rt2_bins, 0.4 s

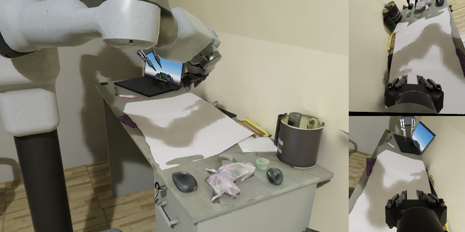R 525 -42 203, 26 74 -62, 92 0 39, 30. L 523 311 204, 36 -50 -79, -91 0 -41, 30. Camera 57 -1000 516, 36 86 -37, 92 -39 -1

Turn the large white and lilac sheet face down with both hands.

0 116 129 132 128 130 128 169 117 128 132 128 130 128 170
